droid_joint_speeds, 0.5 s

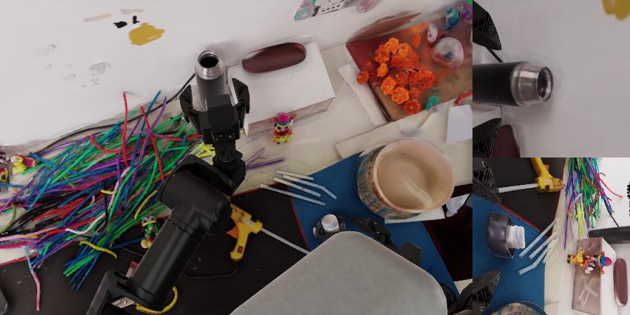R joints 66 -22 0 -123 -12 -7 10, 179 -198 35, 76 35 -54, 35 -93 -11, 92. L joints -26 12 -51 -92 39 22 45, 586 -39 147, 93 -15 -35, -17 -99 -1, 92. Camera 179 46 1004, 24 -9 -97, -34 -94 0

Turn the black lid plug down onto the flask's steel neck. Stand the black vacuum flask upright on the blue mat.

[-0.12, 0.01, 0.05, 0.04, 0.01, 0.08, -0.02, 0.00, -0.14, -0.04, -0.08, 0.24, 0.08, -0.13, -0.04, 0.00]
